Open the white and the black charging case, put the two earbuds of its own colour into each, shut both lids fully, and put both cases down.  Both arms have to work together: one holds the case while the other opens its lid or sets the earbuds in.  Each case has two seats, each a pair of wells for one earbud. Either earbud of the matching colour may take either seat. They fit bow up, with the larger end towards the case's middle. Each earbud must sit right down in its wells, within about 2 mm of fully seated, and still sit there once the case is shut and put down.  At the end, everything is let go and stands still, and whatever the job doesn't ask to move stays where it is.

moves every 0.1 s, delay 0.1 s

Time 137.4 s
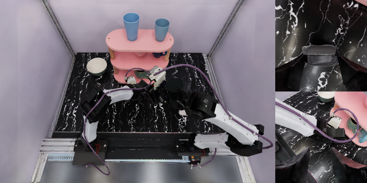C560 R511646339432536564567496574043 L493737378484580558595496532068

R500498499 L488515493495498504490
L487515493495498504490
L488513493496498504490
L489509494496499503490
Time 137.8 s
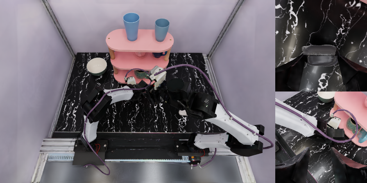C560 R512645338432536564567496574043 L492739377482581556594498533068

L494504496498499502490
L495502496
L496502496
L496502496
L496502496498500502519
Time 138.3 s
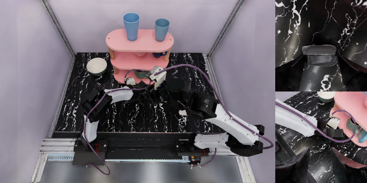C560 R512645338432536564567496574043 L491740377482581556594498534068

L496502497498500502519
L496502497498500502518
hold
L503499502
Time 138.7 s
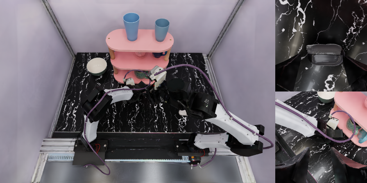C560 R511645339432535564567496574043 L489740375479582554594501534086

L503499502
L503499502
L503487502
L503475502
L503459501
L505443502
L510430490503501497500
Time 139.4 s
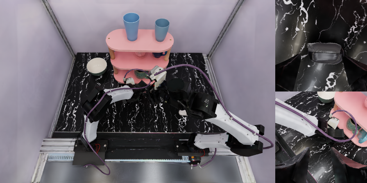C560 R511645339432535564567496574043 L489737375477583551594505534086

L514422478504501496500
L514431469503501497500
L514443466503501498500
L507463476
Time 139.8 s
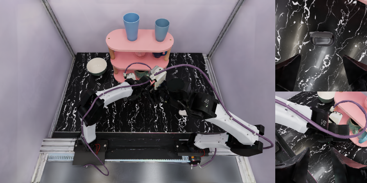C560 R511645339432535564567496574043 L493720370480583553594501533086

L500476488502498500500
L498481497504498499500
L500481502505498498500
L502481504506499497500
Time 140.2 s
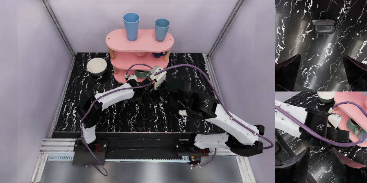C560 R511645339432535564567496574043 L493718364478584550594505533086

L503481505506499497500
L503482505506499497500
L503485505505500498500
L502492503503500499500
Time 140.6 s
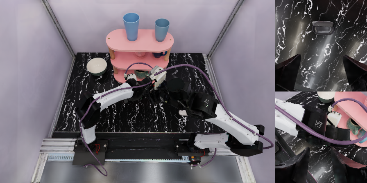C560 R511645339432535564567496574043 L493714365480583553594501534086

hold
L500502499
L500503499
L500503499
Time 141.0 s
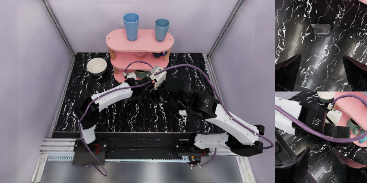C560 R511645339432535564567496574043 L493712366480581555594500534086

L500503499
L500503499
L500503499
L500503499
L500503499
L500503499
L500503499
L500503499
L500503499
L500503499
L500502500
L500503499
L500502500
L500502499
L500502499
L500502499
L500502500
L500502500
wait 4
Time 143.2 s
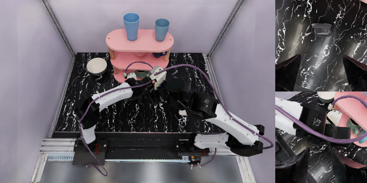C560 R511645339432535564567496574043 L493713366480582554594501534086

done
